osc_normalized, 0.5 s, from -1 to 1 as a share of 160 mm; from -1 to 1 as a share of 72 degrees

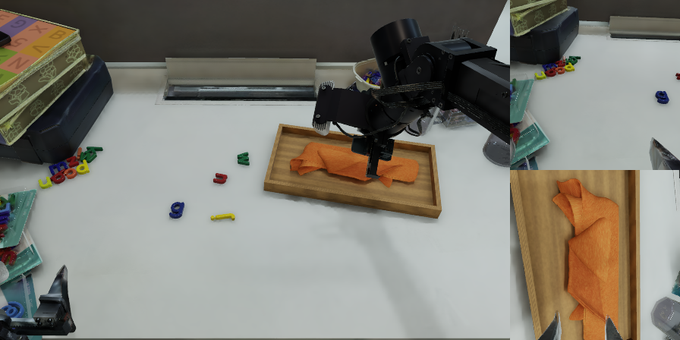R 474 -179 147, 49 13 -86, 86 -23 45, 29. L 242 292 125, 98 -3 -21, -3 -100 3, 88. Camera -32 0 619, 68 -1 -73, -1 -100 0

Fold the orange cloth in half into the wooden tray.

[-0.023, 0.016, 0.162, 0.012, 0.037, 0.023, 0.31, 0.000, 0.000, 0.000, 0.000, 0.000, 0.000, -1.00]
